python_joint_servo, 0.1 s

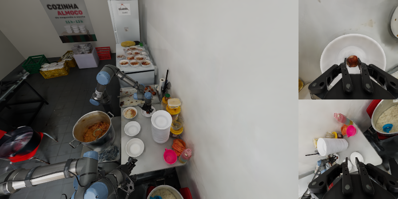R joints -88 -57 -125 -56 117 48, 369 -469 364, 46 47 -75, -45 -61 -66, 28. L joints -108 -121 -96 -52 90 110, 557 152 21, 0 1 -100, -78 63 1, 39. Camera 430 -664 1149, 11 67 -73, 99 -17 0
right.servo_j([-1.529, -0.989, -2.179, -0.973, 2.039, 0.843])
right.gripper.move(0.028)
left.servo_j([-1.889, -2.115, -1.681, -0.916, 1.571, 1.913])
left.gripper.move(0.039)

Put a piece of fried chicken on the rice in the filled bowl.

left.servo_j([-1.886, -2.113, -1.684, -0.912, 1.566, 1.916])
